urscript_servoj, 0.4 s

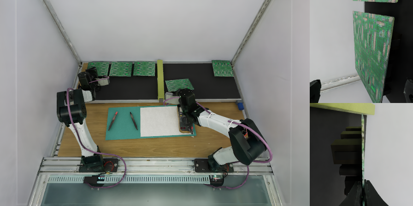R joints 34 82 41 15 25 -79, 379 -135 168, 91 10 -40, 40 6 91, 2. L joints 12 117 62 35 9 94, 549 393 105, 94 3 -35, -35 -2 -94, 86. Camera -164 7 950, 51 0 -86, 0 -100 0
servoj([0.5932, 1.4334, 0.7084, 0.2656, 0.4436, -1.3779]) # right
rq_move(248) # right
servoj([0.2106, 2.0473, 1.0798, 0.6037, 0.1593, 1.6322]) # left
rq_move(8) # left

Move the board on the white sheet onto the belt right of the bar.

servoj([0.4146, 1.5154, 0.7794, 0.3951, 0.2541, -1.4695]) # right
rq_move(255) # right
servoj([0.2097, 2.0867, 1.0861, 0.6356, 0.1579, 1.6341]) # left
rq_move(7) # left
